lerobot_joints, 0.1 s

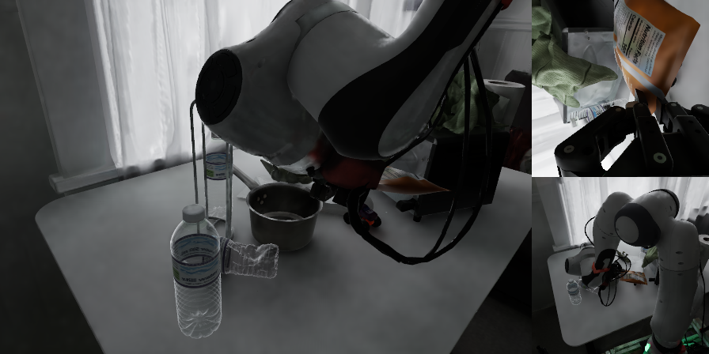R joints 31 15 1 -135 -56 105 63, 425 38 176, 11 -85 -51, -8 50 -86, 14. Camera 120 491 412, 69 -58 -43, -63 -77 4
{"j1.pos": 31.0, "j2.pos": 14.8, "j3.pos": 0.5, "j4.pos": -135.3, "j5.pos": -55.9, "j6.pos": 105.1, "j7.pos": 63.1, "grip.pos": 16}

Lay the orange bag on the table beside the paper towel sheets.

{"j1.pos": 32.4, "j2.pos": 21.9, "j3.pos": 0.7, "j4.pos": -140.6, "j5.pos": -61.7, "j6.pos": 111.5, "j7.pos": 74.5, "grip.pos": 0}
